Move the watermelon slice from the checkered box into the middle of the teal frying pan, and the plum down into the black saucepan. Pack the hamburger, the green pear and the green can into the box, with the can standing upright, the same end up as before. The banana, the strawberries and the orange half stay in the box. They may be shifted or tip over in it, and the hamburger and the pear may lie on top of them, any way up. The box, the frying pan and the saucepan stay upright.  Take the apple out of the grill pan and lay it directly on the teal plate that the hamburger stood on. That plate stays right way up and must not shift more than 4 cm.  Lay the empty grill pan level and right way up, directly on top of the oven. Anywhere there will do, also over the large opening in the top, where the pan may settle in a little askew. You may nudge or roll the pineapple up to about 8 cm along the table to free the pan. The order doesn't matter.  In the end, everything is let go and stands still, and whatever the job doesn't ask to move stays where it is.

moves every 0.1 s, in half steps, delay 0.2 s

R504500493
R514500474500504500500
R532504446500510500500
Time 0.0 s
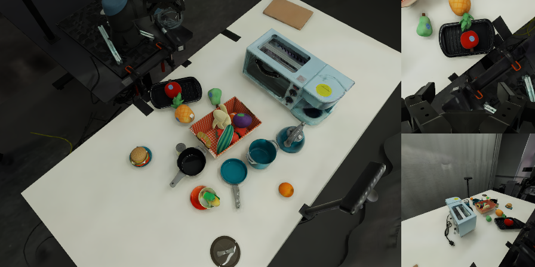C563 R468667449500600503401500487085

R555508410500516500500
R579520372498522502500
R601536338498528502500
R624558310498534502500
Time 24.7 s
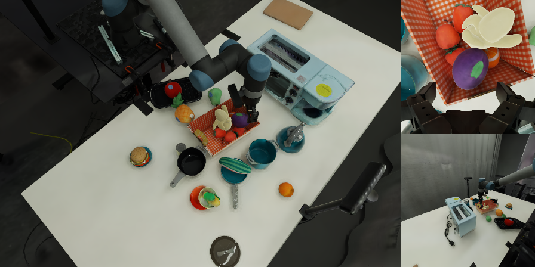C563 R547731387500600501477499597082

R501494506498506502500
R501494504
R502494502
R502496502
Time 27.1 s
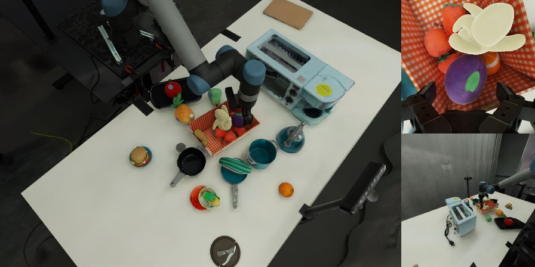C563 R545741389500600500481500598082

R498532502
R498524502
R498518502502500500460
R498514502502500500460
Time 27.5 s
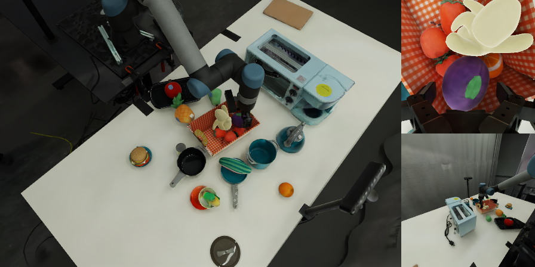C563 R545744389501600500481500598082

R498512502502500500460
R498508500
R498504500500500500460
R500502500500500500460
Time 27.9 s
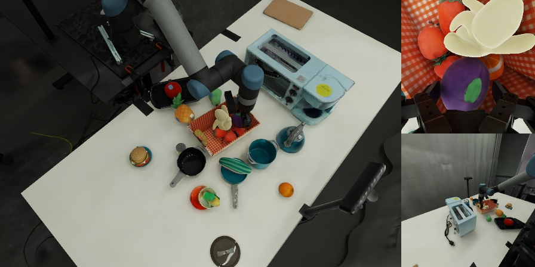C563 R545746389500600501481500598056

R500498500500500500460
R500498500500500500460
R500498500500500500460
hold
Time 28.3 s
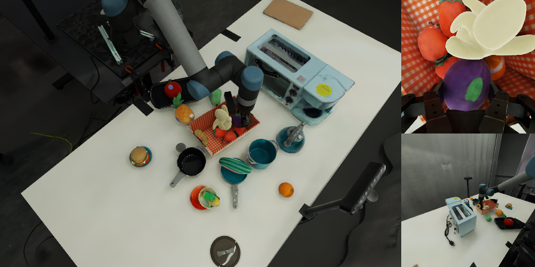C563 R545746389500600501481499598055

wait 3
R500486500
R500474500
R500462498
R500452498
R503444497
R503442497
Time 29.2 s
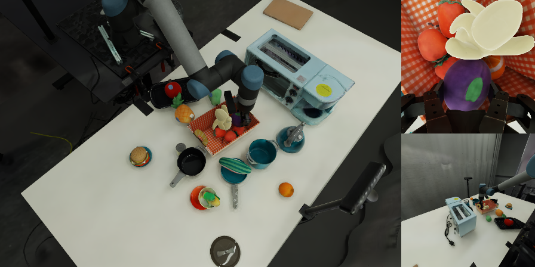C563 R544744389500600501481499598055

R503440497
R503440495
R503448495
R503448495
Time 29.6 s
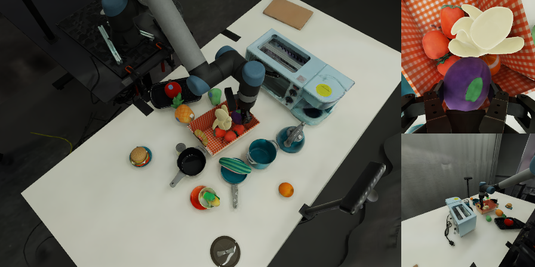C563 R544738389500600502481498598055

R503446495
R503444497
R503442497
R503440497
